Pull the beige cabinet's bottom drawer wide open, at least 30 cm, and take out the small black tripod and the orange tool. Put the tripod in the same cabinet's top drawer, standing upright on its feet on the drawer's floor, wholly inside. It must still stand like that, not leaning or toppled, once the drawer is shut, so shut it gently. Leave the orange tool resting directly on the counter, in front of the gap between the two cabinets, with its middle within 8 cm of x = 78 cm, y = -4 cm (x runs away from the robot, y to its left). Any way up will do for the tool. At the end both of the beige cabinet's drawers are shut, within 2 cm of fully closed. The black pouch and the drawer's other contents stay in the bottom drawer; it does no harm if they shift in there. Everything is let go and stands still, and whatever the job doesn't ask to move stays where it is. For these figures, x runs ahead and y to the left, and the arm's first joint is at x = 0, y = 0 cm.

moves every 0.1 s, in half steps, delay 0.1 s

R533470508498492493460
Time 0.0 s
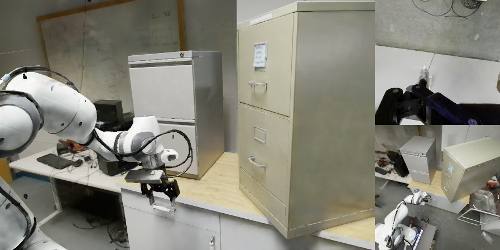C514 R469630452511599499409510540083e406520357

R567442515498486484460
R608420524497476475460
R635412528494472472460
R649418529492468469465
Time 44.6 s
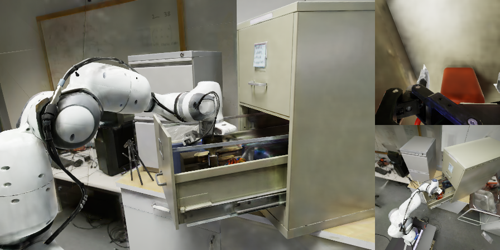C514 R517606452502599488507512599083e429524379

R538502489492488499500
R544504491494492498500
R550504493494496498500
R546504498494496498500
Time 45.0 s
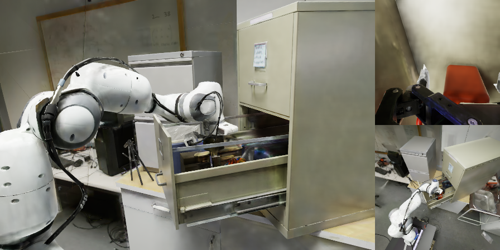C514 R519606450502599487502513599083e429524379

R540502502494496498500
R535500505494496498500
R531498503494496498500
R529498503494496498500
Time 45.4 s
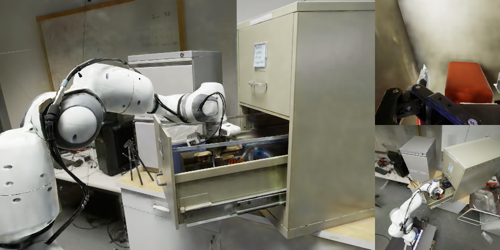C514 R520607450502599486502514599083e430524380

R529498503496496499500
R525500501
R517500500
R509500499
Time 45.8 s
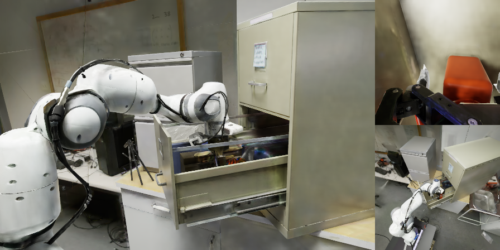C514 R523607450503599485501515599083e431525381

hold
hold
R496496499
R496498499
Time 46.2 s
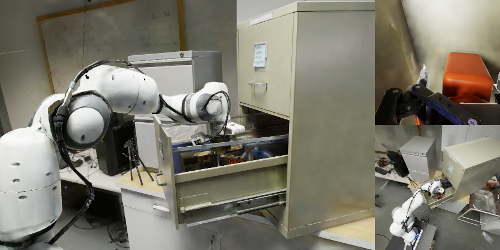C514 R524607450503599484500516599083e432526382

R496498499
R496500499
R496500499
R496500499
R496500499
R496500499
R496500499500500500460
R496500499500500500460
R496500499500500500460
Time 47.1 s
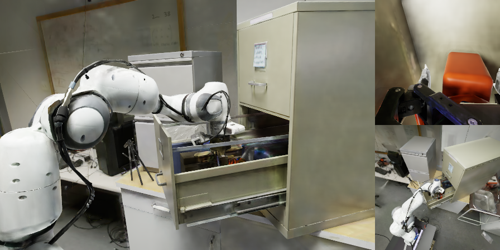C514 R524607450503599484500516599076e432526382

R496500499500500500460
R496502499500500500460
R496502499500500500460
R496476500500500500460
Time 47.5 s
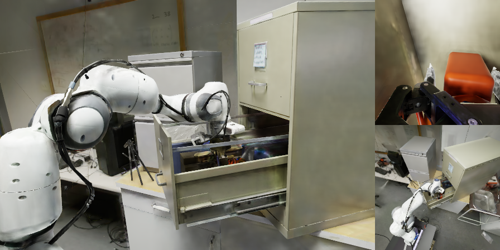C514 R524606450503599484500516599069e432526382

R493450502
R486414508503498499490
R484384513503496497460
R477354526507494494460
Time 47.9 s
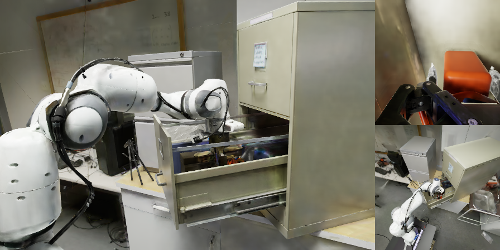C514 R523603449502599484500516599064e431525381

R473336537512492492460
R464326548514490490460
R458326553515488489460
R450332558517486489490
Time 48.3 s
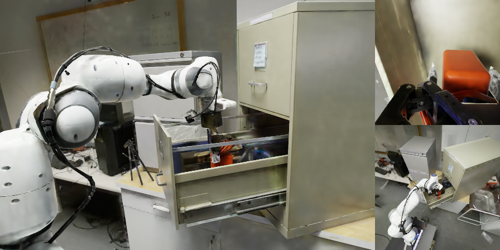C514 R517583453506599487497513599063e428524379

R446338563517486489490
R443342566519484490490
R441346570519484490490
R440348573521484489490
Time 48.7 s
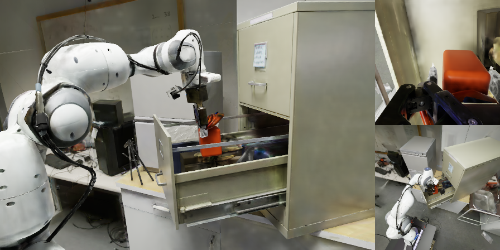C514 R508562460511599495490507599063e424522377

R437350576523482490490
R431352579523482490490
R427354579523482491490
R419360583523482491490
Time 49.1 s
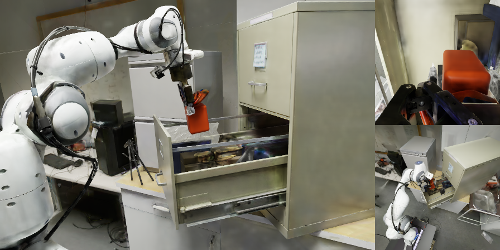C514 R497542468517598504481500598063e422522378

R417368588523482491490
R410382596522484493490
R404394600521486495490
R394414603519488496490
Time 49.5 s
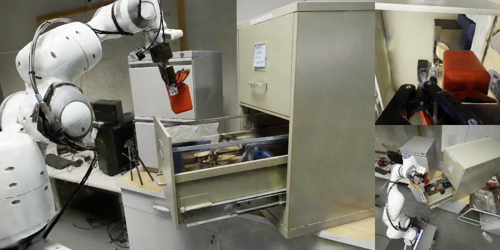C514 R482525477520597513471493595063e421523381

R388432603516490498490
R382462596513492499490
R380484591511496500490e486516553
R381516581506498500490
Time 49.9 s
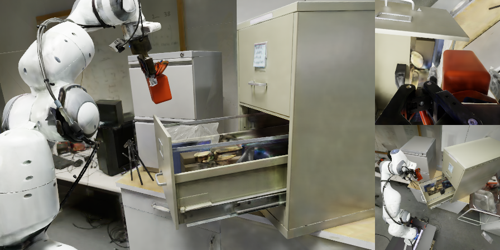C514 R463519489519596519463489592063e420525388

R385536572503500503490
R394562569500504504490
R403578568499506504490
R420596568499508504490
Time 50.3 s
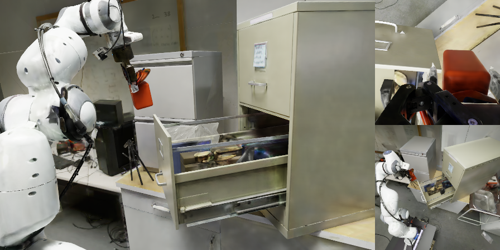C514 R443526497515597517462490592063e416525390

R433608569498510506490
R456618571498512506490
R472622573496514505490
R492626576495518507490
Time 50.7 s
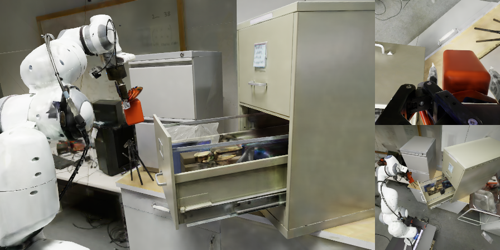C514 R433545506513599510464495593063e414525391

R506626579497518507490
R522624581497520507490
R536622580497520507490
R552616578498522506490
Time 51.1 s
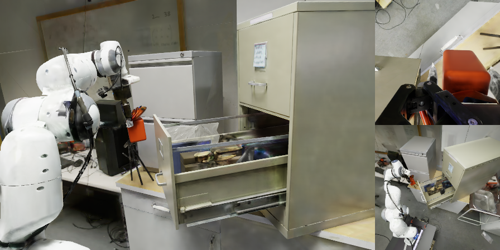C514 R433567514511599502471501596063e416528398

R561614577498522506490
R565612576498524506490
R566610579498524506490
R565608583500522506490
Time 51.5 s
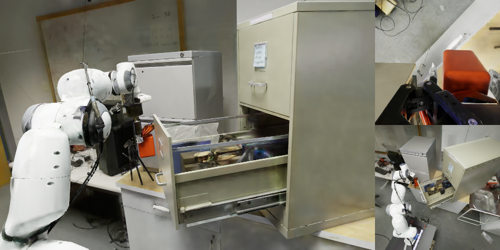C514 R442588522509599495479507598063e420534407

R563608586500522504490
R560610585500522504490
R558612584500522504490
R551608579500520504490
